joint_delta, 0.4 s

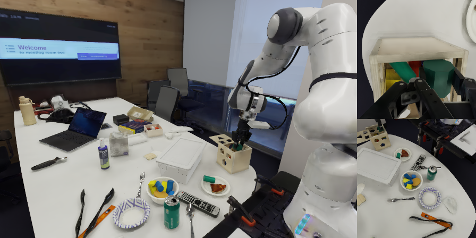R joints -36 33 -2 -122 20 148 -41, 438 -316 160, 3 19 -98, 26 95 20, 39. Camera -35 572 662, 70 -62 -34, -66 -75 2

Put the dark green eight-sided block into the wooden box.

R493559511524511550486461
